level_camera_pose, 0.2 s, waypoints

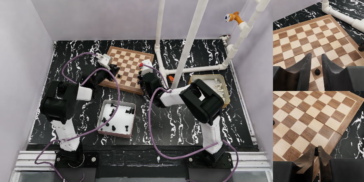R 25 894 612, -31 32 90, 94 -4 33, 8. L -112 842 642, 63 9 77, 77 2 -64, 18. Camera 969, -1 86 51, 100 1 0
R506723403469532590594496533008 L472710410563509577577502436018

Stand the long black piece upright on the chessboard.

R504723404467528590594499534000 L472710410563509577577502436017
